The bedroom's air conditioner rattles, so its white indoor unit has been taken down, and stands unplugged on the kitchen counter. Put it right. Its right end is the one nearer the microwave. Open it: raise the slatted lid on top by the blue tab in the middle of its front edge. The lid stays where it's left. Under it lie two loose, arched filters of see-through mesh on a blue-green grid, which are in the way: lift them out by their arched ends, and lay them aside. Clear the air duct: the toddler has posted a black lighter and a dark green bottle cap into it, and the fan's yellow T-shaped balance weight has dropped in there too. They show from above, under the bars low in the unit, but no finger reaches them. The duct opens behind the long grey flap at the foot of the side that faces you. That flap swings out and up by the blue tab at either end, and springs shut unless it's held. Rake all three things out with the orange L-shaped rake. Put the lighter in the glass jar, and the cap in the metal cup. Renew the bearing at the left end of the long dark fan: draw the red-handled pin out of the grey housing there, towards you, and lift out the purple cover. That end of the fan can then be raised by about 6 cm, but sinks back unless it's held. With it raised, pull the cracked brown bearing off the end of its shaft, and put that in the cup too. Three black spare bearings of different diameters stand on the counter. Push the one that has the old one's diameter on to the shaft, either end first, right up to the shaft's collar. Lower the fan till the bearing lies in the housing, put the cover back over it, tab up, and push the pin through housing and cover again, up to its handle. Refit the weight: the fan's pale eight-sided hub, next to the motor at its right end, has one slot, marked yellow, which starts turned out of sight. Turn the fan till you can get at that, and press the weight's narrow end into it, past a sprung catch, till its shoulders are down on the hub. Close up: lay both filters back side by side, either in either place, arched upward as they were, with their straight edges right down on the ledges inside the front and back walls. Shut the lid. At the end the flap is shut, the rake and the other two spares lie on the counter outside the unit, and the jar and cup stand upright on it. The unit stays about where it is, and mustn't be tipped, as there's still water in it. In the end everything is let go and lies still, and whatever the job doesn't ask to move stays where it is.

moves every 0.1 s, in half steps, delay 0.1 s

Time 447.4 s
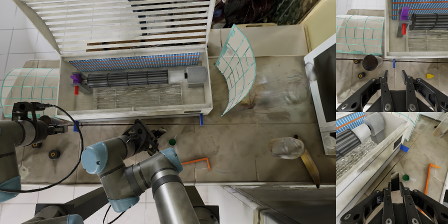C577 R480691274542587527563493423028 L385677281499598522600500505045

R631438476471476514490 L516504498500500500513
R634440476471476514490 L530506497500500500513
R635444478471474514490 L571516492497500500513
R635446478472476516490 L599522486493500500500
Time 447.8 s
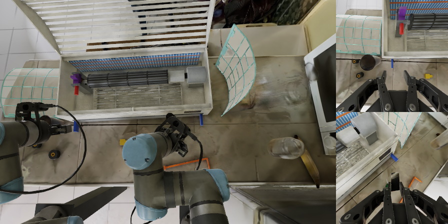C577 R504679270530594515575486436028 L389677281499598522600500505057

R636448482472476516490 L633528484492502499500
R636448479472476516490 L640528484493502500500
R637450481471474514490 L647530484492500499500
R639452480472476516490 L645530485491500502500
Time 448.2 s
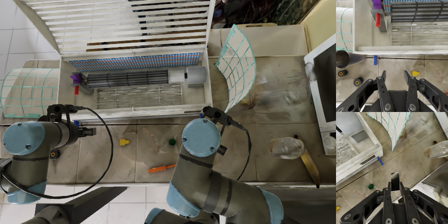C577 R525671267521598503585484449028 L408681278500598518600500504058

R639456482470476517490 L645530485490500500500
R640458481470476517490 L646532482490500500500
R640460481471476514490 L646532482490500500500
R643462479471476514490 L647532481490500500500
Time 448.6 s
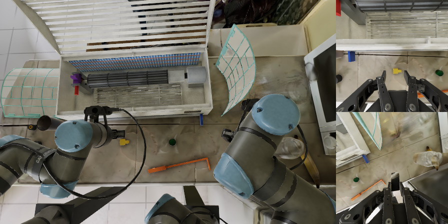C577 R554661263510598485594486468028 L438687275499599511600500505058

R643468479471476514490 L647532481492500499500
R645472480469474515490 L646532482492500499500
R645484480469474515490 L646532482492500499500
R646492479470474517490 L646532482491502502500
